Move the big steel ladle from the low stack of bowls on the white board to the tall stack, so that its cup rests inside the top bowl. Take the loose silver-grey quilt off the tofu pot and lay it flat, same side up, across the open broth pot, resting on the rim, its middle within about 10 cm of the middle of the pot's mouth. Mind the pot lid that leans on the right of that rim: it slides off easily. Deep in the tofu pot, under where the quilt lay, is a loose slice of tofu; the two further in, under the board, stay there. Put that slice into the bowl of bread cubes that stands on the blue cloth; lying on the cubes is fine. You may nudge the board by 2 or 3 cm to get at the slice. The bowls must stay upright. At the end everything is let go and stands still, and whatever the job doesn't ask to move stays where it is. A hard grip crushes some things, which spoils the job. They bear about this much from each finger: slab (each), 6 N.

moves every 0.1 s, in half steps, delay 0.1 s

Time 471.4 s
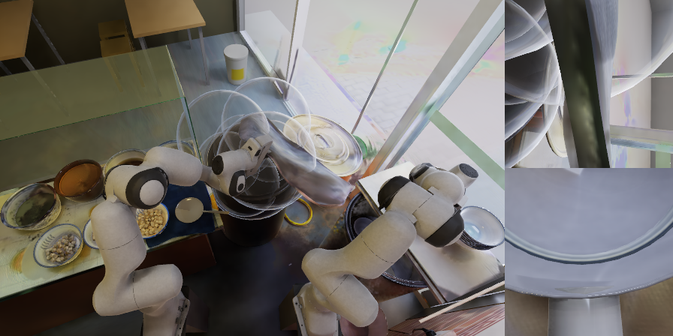C555 R705771388504600503568499426036e616664329 L520731430570546555537411527007e417661345

R498498501 L491498527
L494498524
L496498519
L498498518499502498492
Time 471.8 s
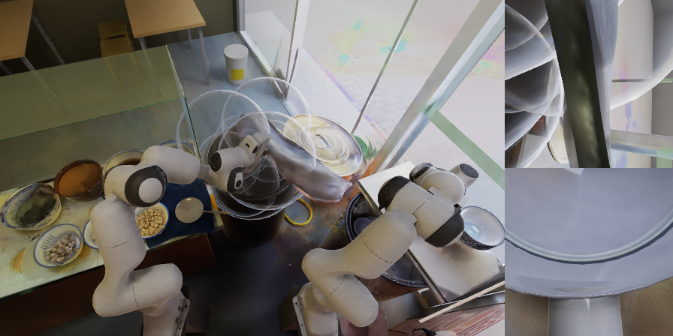C555 R705771388504600503568499427036e616664329 L518732434569547555537412529007e415662346

L497498516
L497498516
L499498513
L502496510
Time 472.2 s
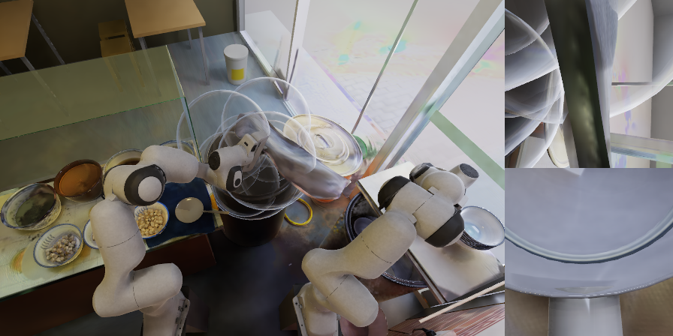C555 R705771388504600503568499427036e616664329 L516732435569547556536411529007e415663347

L505496507
L508494503
L509494501
L509494501
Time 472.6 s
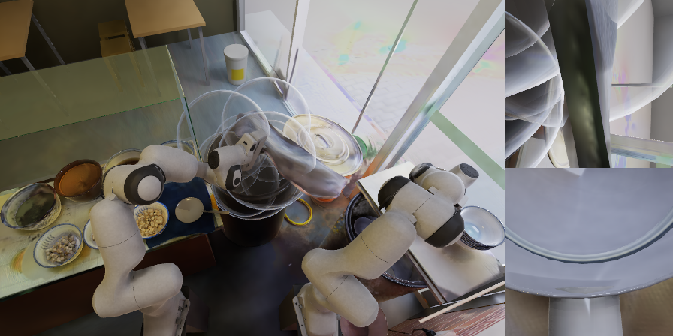C555 R705771388504600503568499427036e615663329 L516732436569547556536412530007e414663348

L507494502
L504496500
hold
hold
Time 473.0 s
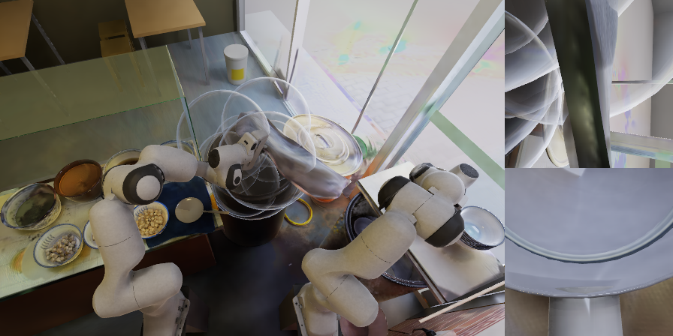C555 R705771388504600503568499427036e615663329 L517731437570546554536411529007e413664348

hold
hold
hold
hold
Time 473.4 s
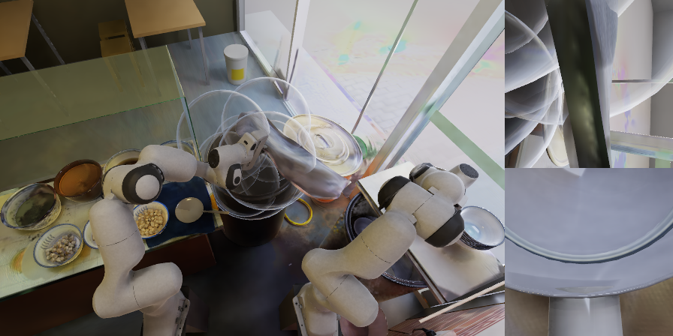C555 R705771388504600503568499427036e615663329 L517732436570546554536411528007e413664348

hold
R500490500
R500478500
R500468500
R499458498
R499452498
R497450497
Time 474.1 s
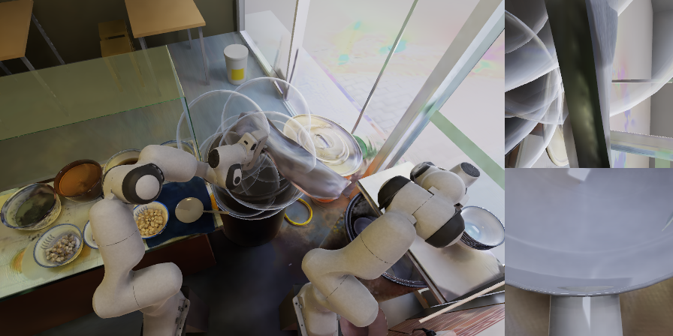C555 R705768389505600504568500427036e615662328 L517732436570546554536411528007e413664348

R498452494
R498454494
R498466494
R500478494
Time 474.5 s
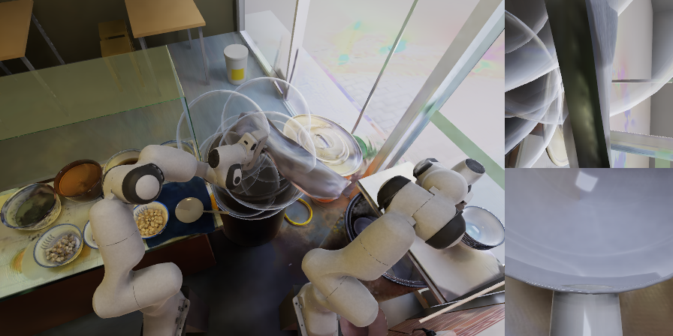C555 R705762389505600505568500427035e613660327 L517732436570546554536411528007e413664348

R500488496
R502492495
R502492495
R503492497
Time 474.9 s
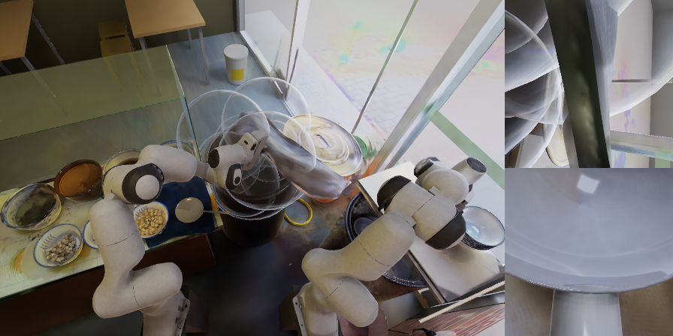C555 R704761389504600505568501427035e612659326 L517732436570546554536411528007e413664348

R505492496
R506492498
R506494498
R506498500
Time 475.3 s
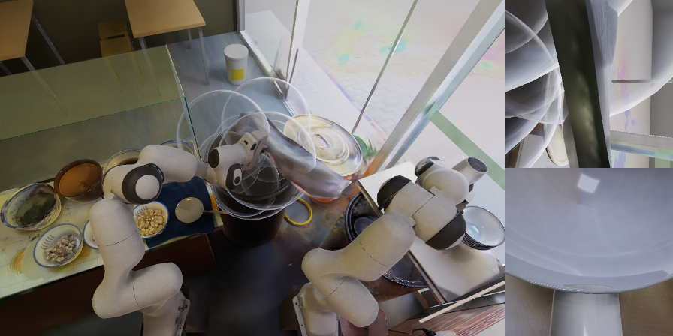C555 R704760388504600504568501427035e612659326 L517732436570546554536411528007e413664348

R504500500
R504502500
R503504501
R503504503
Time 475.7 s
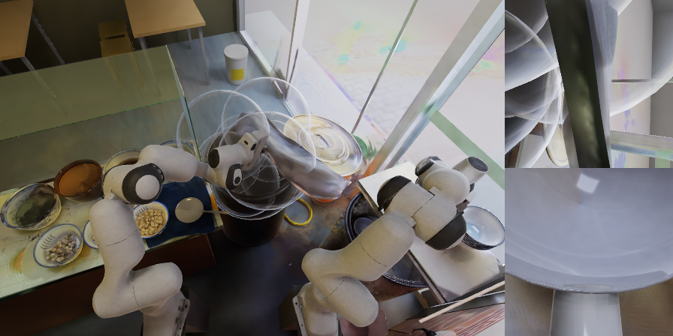C555 R705759388504600503568499427035e612659326 L517732436570546554536411528007e413664348

R501504504
R501504504
R501504504
R501504504
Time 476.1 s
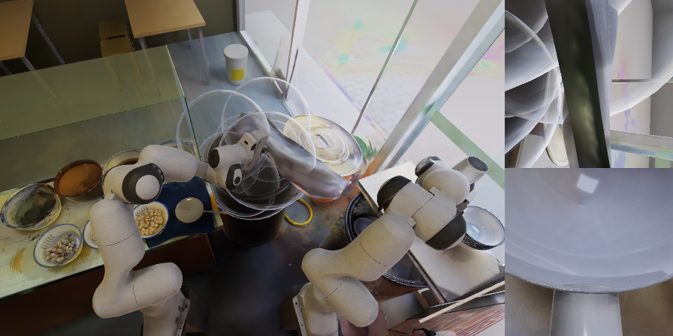C555 R705759388504600503568499427035e612659326 L517732436570546554537411528007e413664348

R501504504
R503504501
R503504501
R503504501
R503504501
R503504501
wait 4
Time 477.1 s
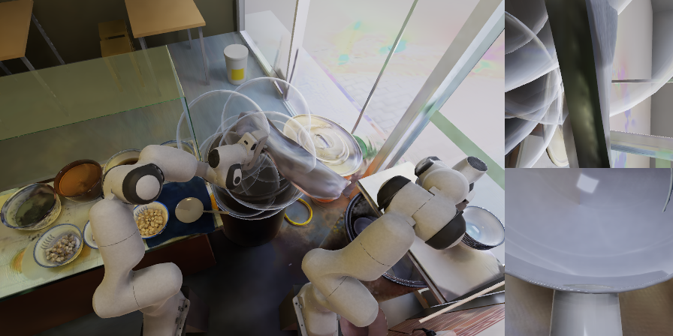C555 R705760388504600503568499427035e612659326 L517732436570546554537411528007e413664348

hold
Le488510509
Le478518515
hold
L505502496
L499508503
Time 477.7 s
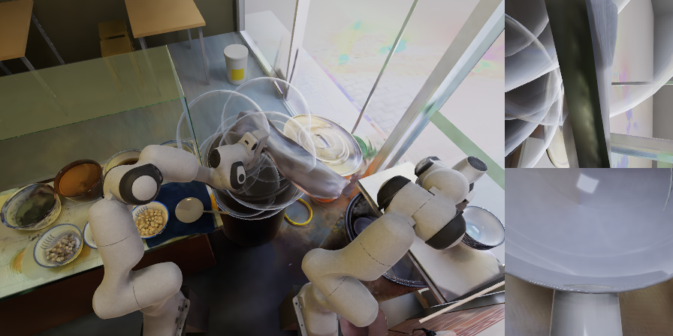C555 R705760388504600503568499427035e612659326 L517731436569547555537412528007e412664348

L494512507
L496508506
L503502503
L506496500
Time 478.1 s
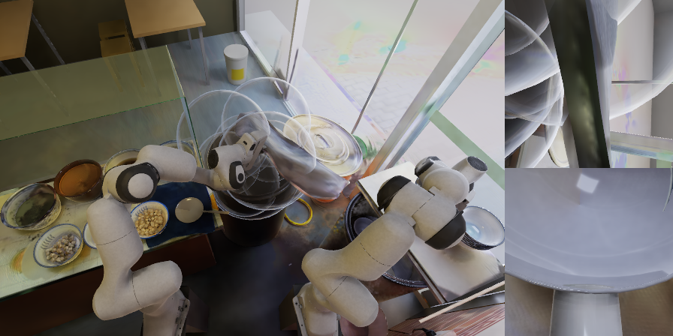C555 R705760388504600503568499427035e612659326 L516733436570547554536412529007e410666350

L509492501
L505492502
L501494504
L500496504
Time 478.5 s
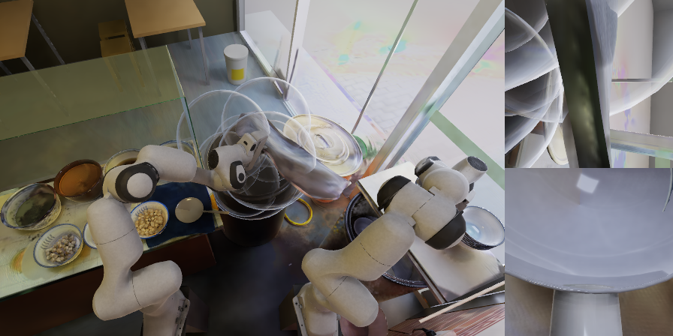C555 R705760388504600503568499427035e612659326 L517732436571546554536411529007e409667350

hold
hold
hold
hold
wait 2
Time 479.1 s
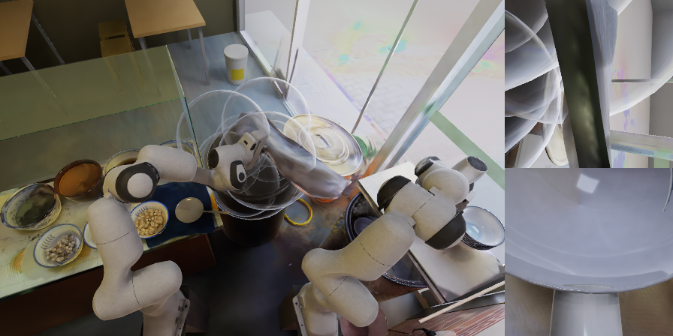C555 R705760388504600503568499427035e612659326 L517732436571546554536411528007e410667350

hold
hold
hold
hold
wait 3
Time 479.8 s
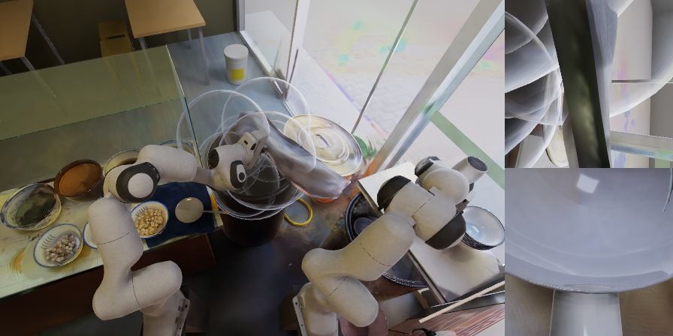C555 R705760388504600503568499427035e612659326 L517732437570546554536411528007e410667350

hold
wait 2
R501484502503498492490 L482508522500498500492
R500468504506496487490 L466512545500496500492
R497468503506496487490 L466510547
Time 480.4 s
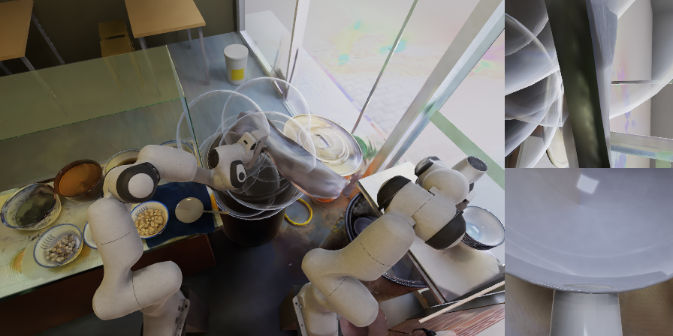C555 R706759389506600504568499427035e612659326 L516732438570546555537411528007e410667350

R489452500506494487490 L459512560500496500492
R484438497504494488490 L457514568
R481444496503494490490 L468514557
R481432496503496490490 L464520563499500498492
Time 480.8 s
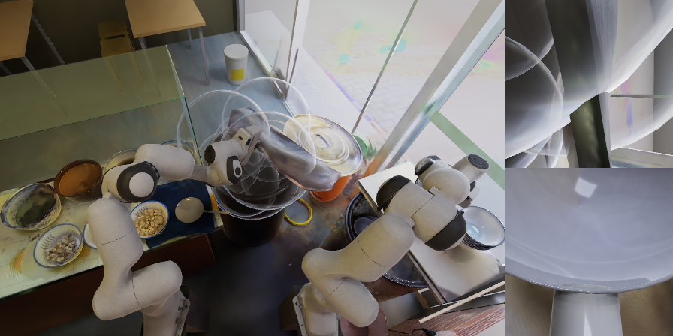C555 R708754390512599506569496428035e610657325 L509733445566547558537412530007e409667351

R483422494503496490490 L462528568
R489422487505496490490 L466544564499502498492
R492424479505496490490 L473560557
R500442460502494493490 L485578540500504496492
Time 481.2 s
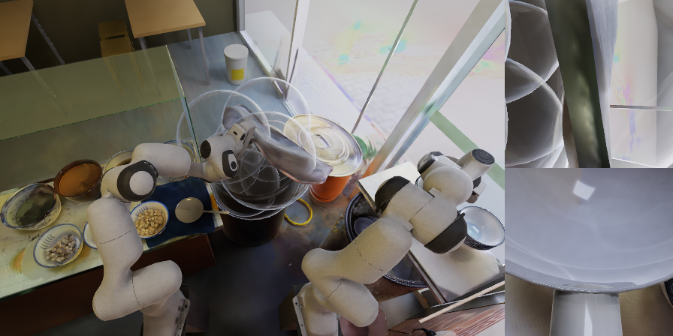C555 R708742389518598509570494429035e607653321 L501736454563549560537413532007e407671353

R507458444500492496490 L498594524500506496492
R516478428499490498490 L508594514502506495492
R525492418500490500490 L511586513504506494492
R527498413500490500490 L511574511506504493492
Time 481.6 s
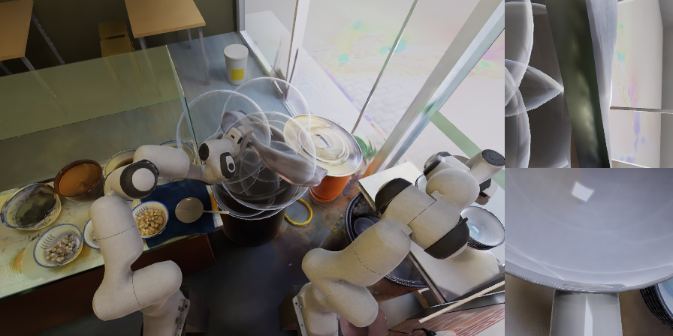C555 R712737381520598509571491430035e605650317 L500749456564550558538414534007e405678357

R528500415502490499490 L508568510506504493492
R525498420504490500490 L499566503505502496492
R525496424504490500490 L490566495
R524494427507490502490 L483568489502502499507
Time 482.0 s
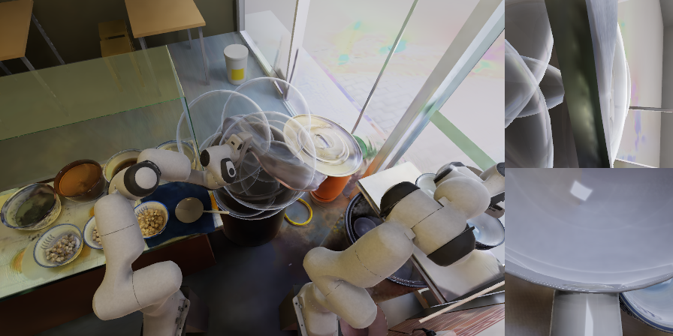C555 R719738367521598507573489433035e607650314 L499758455564550558537414534007e404685361

R524494429509490501490 L480570482499504503500
R524494429509490501490 L481574477497504508514
R524496429509490501490 L481578473493506511508
R525496431509490501490 L487584471487506518522
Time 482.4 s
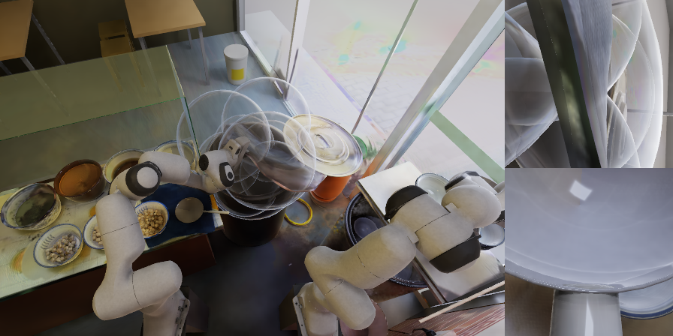C555 R725738354521598507576489436035e609650310 L495767454562554557540416536019e404688362

R528498432509490501490 L492586473481506522515
R530500433509490501490 L500584478475506529532
R533500434508490499490 L506574487472506532521
R530508448508492499490 L512562498473506530525
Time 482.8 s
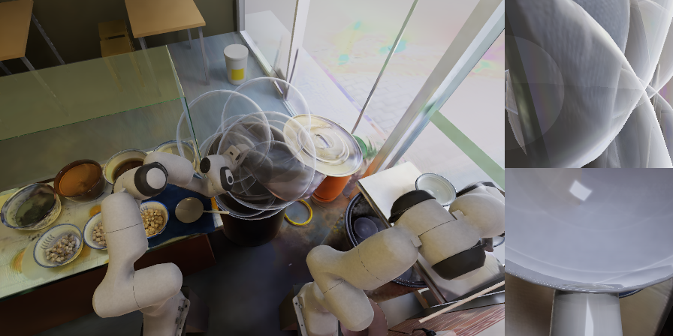C555 R729738342521598508578489438035e611650307 L493781451555567550550426544057e411686362

R528518462509492501490 L513554501476504526512
R521532483509494501490 L513558501477502519516
R518544497509496501490e525520514 L507568497479500517508
R514554510508496499490e526522518 L502576493483500511506
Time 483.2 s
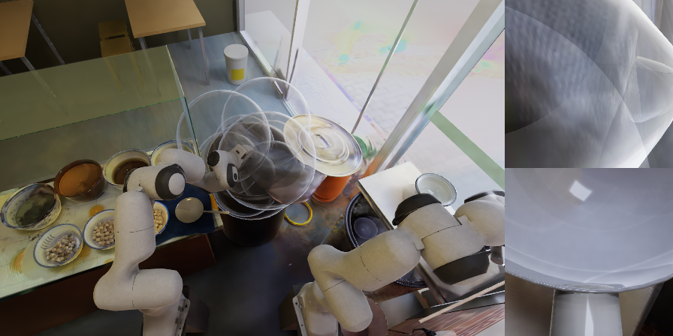C555 R731740335520598509579489440035e612651305 L495785453547576544559435549074e423682360

R512558515508496499490 L499580492486500508500
R508560516506496500490 L496582491487500505500
R504560516506496500490 L496588491486500503500
R503554514506498500490 L492580486485500501500
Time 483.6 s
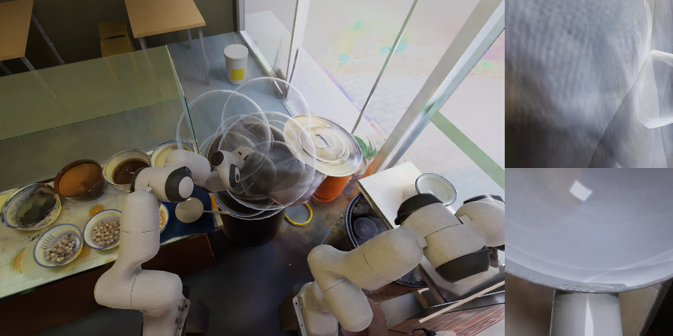C555 R733749334520598509579489440035e616653307 L495791453543580542562440551076e429684360

R501548515508498499490 L488572481487500500500
R500536513508498499490 L483556477489500500500
R500528513508498499490 L477544472490500502500
R500522513506498500490 L473534469488500502500
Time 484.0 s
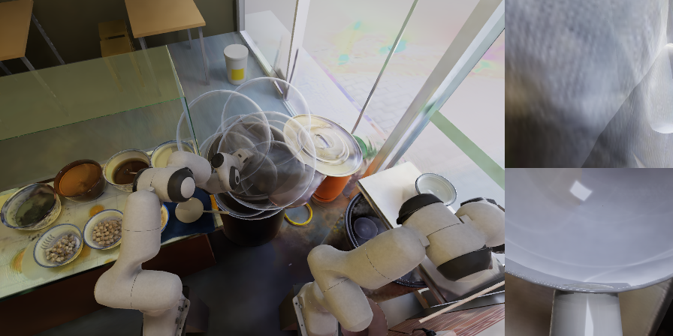C555 R733754334520597509579489440035e618655308 L494794452542581541562441552076e429686361

R501518515506496500490 L471530464489502504500
R499516515508496499490 L470526460487502505500
R501514515508498499490 L474522459487502505500
R499518515508498499490 L477522462487502505500
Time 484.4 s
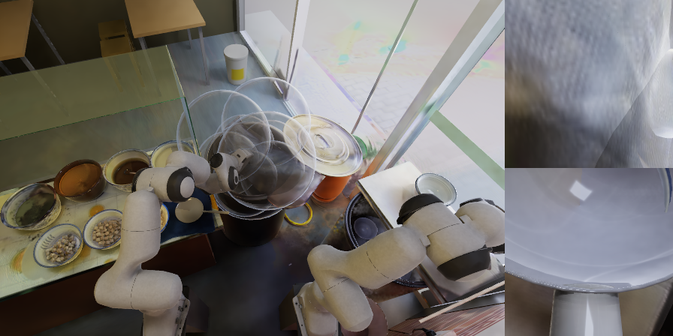C555 R733755334520597509579489440035e618656308 L492794452541581541562442552076e428685360

R499522515506498500490 L481524462486502503500
R499526515506498500490 L485528465486502503500
R499528515506498500490 L485530465488502502500
R500524513509498501490 L485532467488502502500
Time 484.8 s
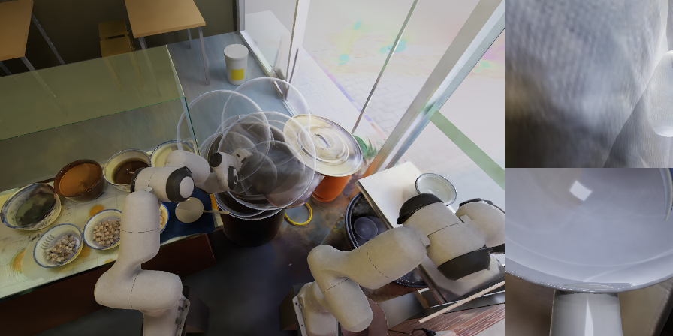C555 R733757334521597509579489440035e619656309 L491794451541582540563443553076e428684360

R500520513509498501490 L487528471490500502500
R500516513507498502490 L491516482494500500500
R500514513506498500490 L495506491
R500514513506498500490
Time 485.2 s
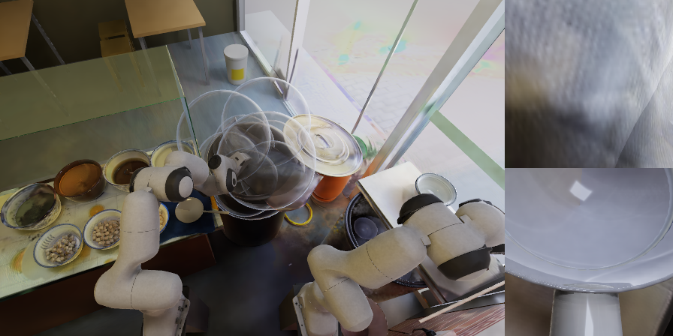C555 R733758335520597509579489440035e619657309 L490798447540584536564446555076e427684360

R500514513506498500490 L503496501
R502514510506498500540 L505496502
R500512506504500500540 L505498502
R500508504503500501540 L504498500
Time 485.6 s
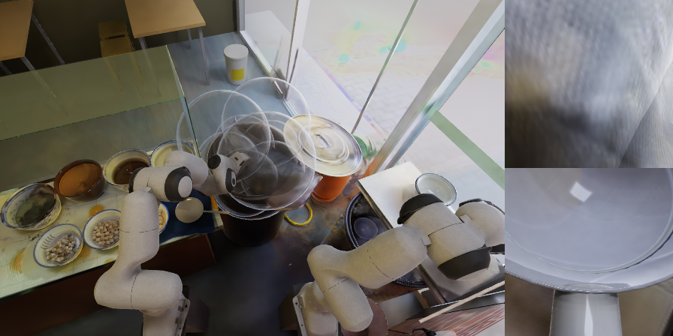C555 R733759336521597512580490440047e619657309 L489798447540584536564446555076e427683360

R498506501501500502520 L504500500
hold
hold
hold
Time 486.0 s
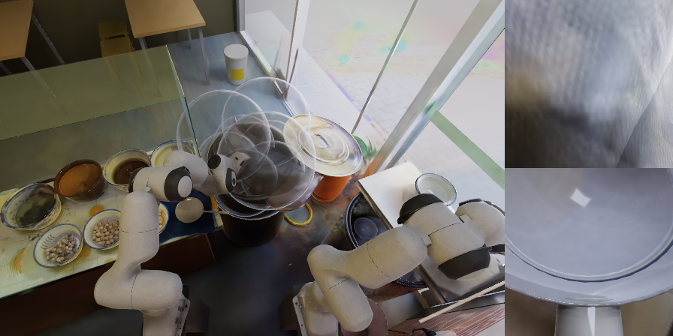C555 R733759336521597513580491440077e620657309 L490797447541584536563446555076e427683360

hold
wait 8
R496480500 L501506502
R492462497 L501510502
R487442494 L501514502
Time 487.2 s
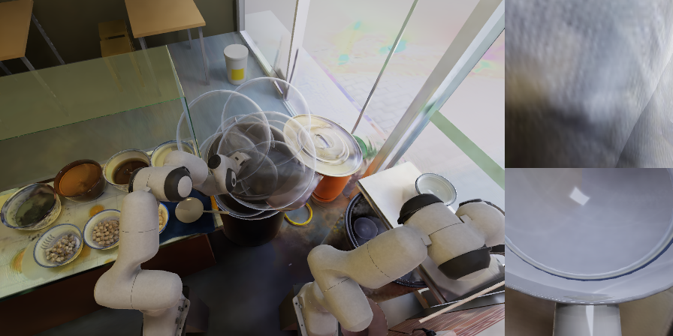C555 R733759336520597513580491440077e619657309 L490797447541584536564446555076e427683360

R483426489 L501518502
R477416485 L499516503
R472412483 L500512504
R470414482 L500508506
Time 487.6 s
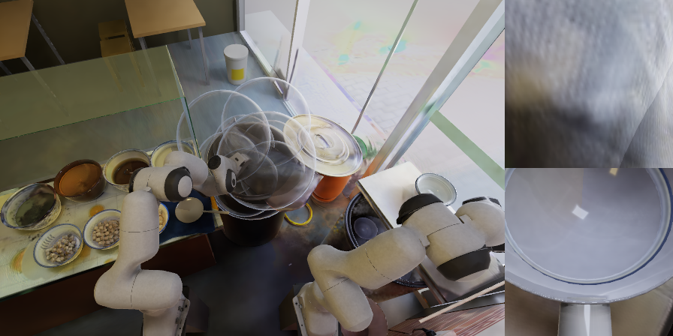C555 R733750336520597514580492440077e616654308 L490799446541584535564446555076e427684360

R467420480 L500506506
R470442482 L502506506
R470450482494500500500 L500508504
R470456482492500501500 L499510503
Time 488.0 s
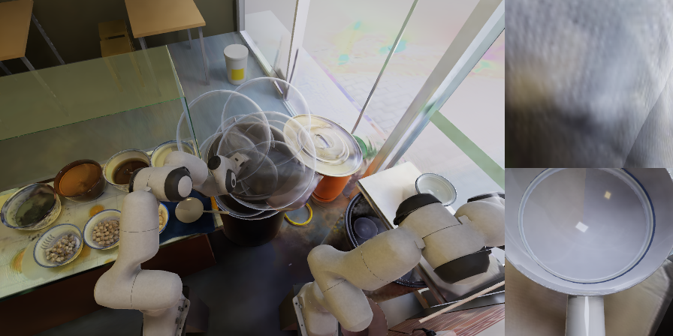C555 R732741335520597516580493440077e612651306 L489799446541584536564446555076e427684360

R469458480491500499500 L498510501
R471464481491500499500 L498508501
R472472483491502499500 L496508500500500500500
R475482484492502501500 L495510498
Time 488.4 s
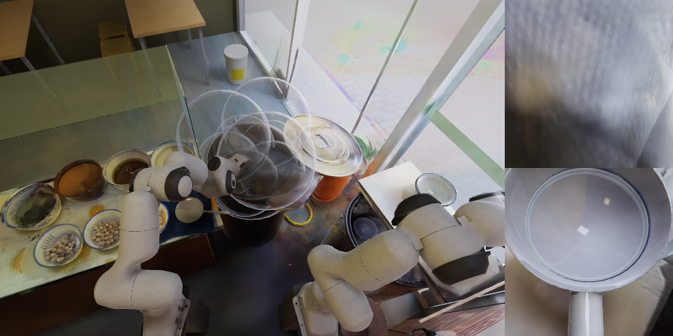C555 R731737335520597517580493441077e611650305 L489800446540584536563446555076e427685361

R475488484492502501500 L490506495497500503500
R477490483491502499500 L486502492
R477490485491502499500 L483498489495500504500
R479490489494502500500 L480494486496500506500
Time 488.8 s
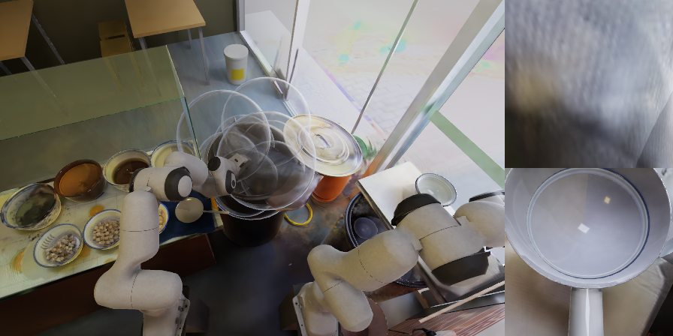C555 R730736334520597515580492441077e609649304 L489800446541584536563446555076e426685361

R483490496 L479494484494500507500
R489492498 L479494484494500507500
R496498500 L479494484494500507500
L481494484494502507500
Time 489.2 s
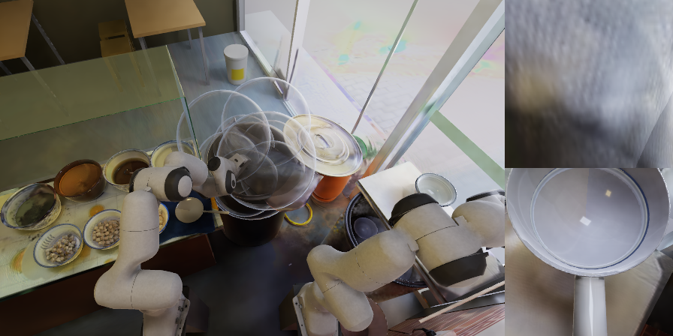C555 R727735333520597513580491441077e607647304 L489800446540584536563446555076e427685361

R504504500 L481494484494502507500
R506504500 L483494483496502506500
R506504500 L485496484495500504500
R507504502 L490498485
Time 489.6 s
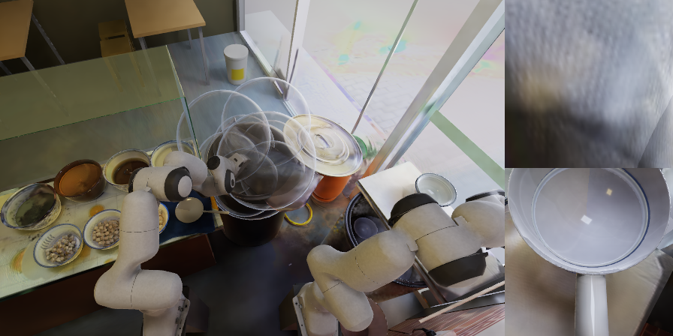C555 R727735333520597513580492441077e607647303 L487799446539585535565447555076e427683360

R507504502 L493504488
R507504502 L496506491
R507504502 L500506496
R507504502 L506506498
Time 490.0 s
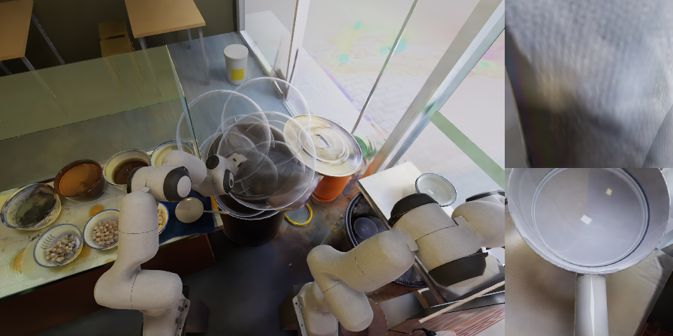C555 R727735333520597513580492441077e607647303 L486798444538586534565449556076e426681359

R507504502 L506506500
R507502502 L506506500
R507502502 L506506500
R507500502 L506506500
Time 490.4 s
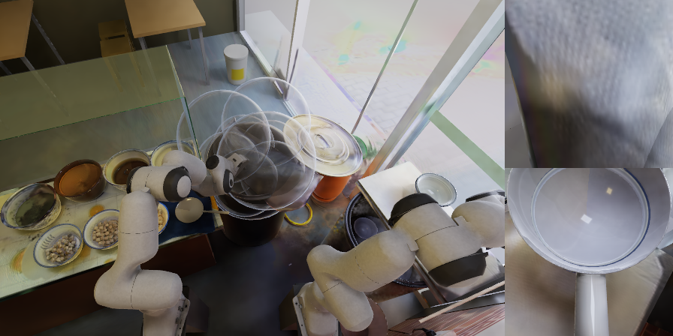C555 R727735333520597513580492441077e607647304 L486798444538586534565449556076e426681359

R504500500 L506506500
L506506500
L506506500
L506506500
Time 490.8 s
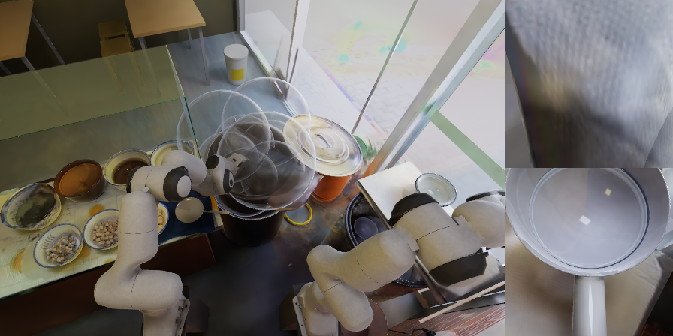C555 R728735333520597513580491441077e607647304 L486798444538586534565449556076e426681359

L506506500
R471492507499506503500 L500492494
R444484515500512504500 L494480485
R430480518500514504500 L491474482
R408472522500514506500 L485460478
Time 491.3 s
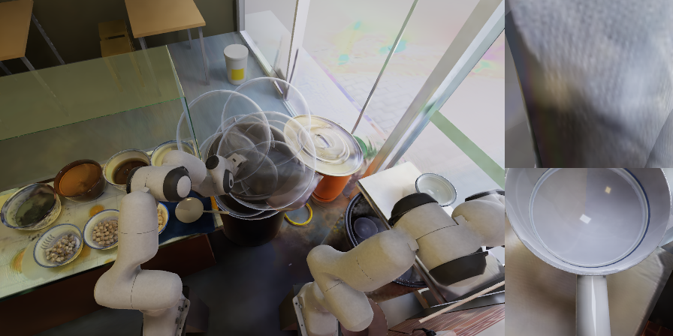C555 R726735335519598511577492437077e606647304 L485798443538587533565450557076e426680358

R390464520500516506500 L484446480
R392466513500514506500 L486444486
R385464512500516506500 L485432482506502498500
R382466510501516508500 L485426478506502498500
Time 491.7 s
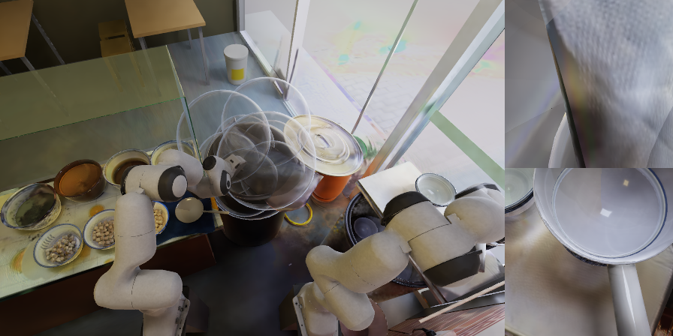C555 R715732339516598509573494431077e599643302 L482794439537587532565451558076e424674355

R392472509500516506500 L490428478506502498500
R391476511502514506500 L486418469505502496500
R389478512502514506500 L486412463505502496500
R391482511502514506500 L484410459506502498500
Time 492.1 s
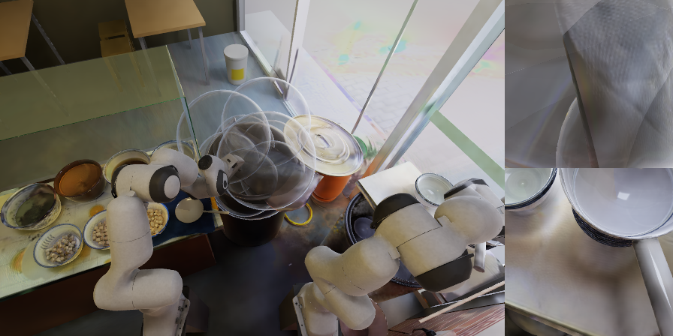C555 R704728342513599508567497425077e591640299 L479786433538587532565451558076e420667350

R387484513500514506500 L479406455
R383484512500516504500 L478404453
R386488511500514504500 L480406454
R384492510501514502500 L473408452
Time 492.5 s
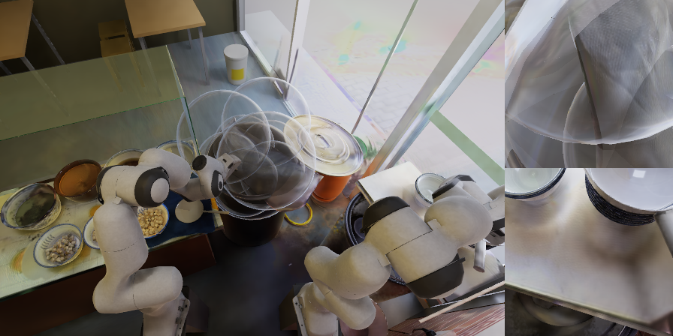C555 R692727345510599506560499420077e583638296 L475775426538587533564450558076e416658342

R383494508502512499500 L467410453
R386498504502512499500 L463414454
R384502503502512499500 L454418453503504503500
R386504503501512497500 L450420453502506506500
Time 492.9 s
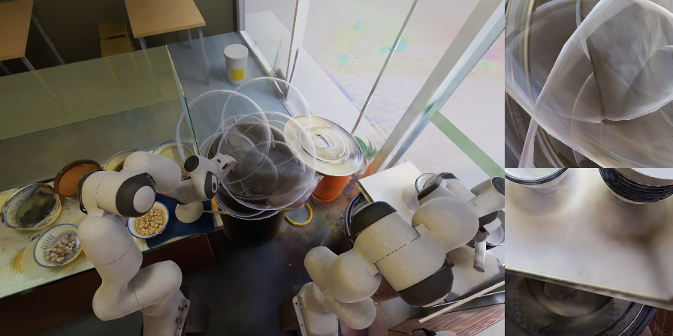C555 R681727347508599506555500417077e576637292 L471767418538587532563450559076e411650332

R383508501501510497500 L446422452503506507500
R409506498500508496500 L459438471505506507500
R411508497500508496500 L459444477505508509500
R436504494502504495500 L474456488505508509500
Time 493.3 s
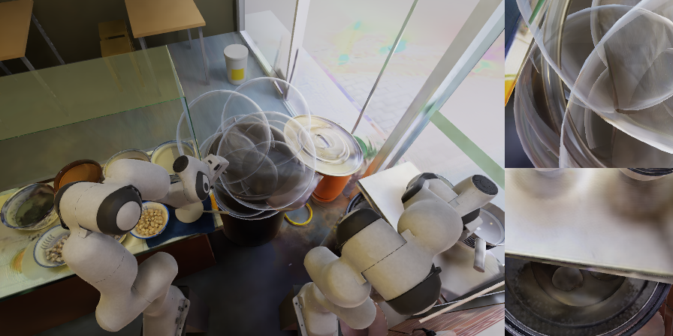C555 R669728349508600504550500413077e568636288 L463759410537588530563452561076e409643319

R428508497502506495500 L478452491507508506500
R441506497502504495500 L478454493507508506500
R427508500502506495500 L474454493507508506500
R439506497502504495500 L470456494507506506500
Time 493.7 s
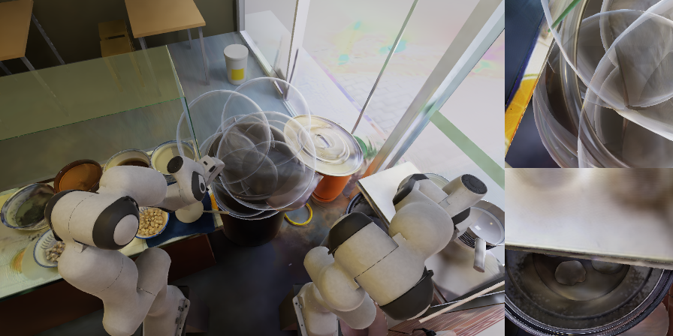C555 R661729349507600504547500412077e563636286 L458755404535589528565455562076e410640309

R445504497502504495500 L475458501508506505500
R435506497502506495500 L468446495508506503500
R421510500502508495500 L465430486507506502500
R403514503502510495500 L459414475507506497500
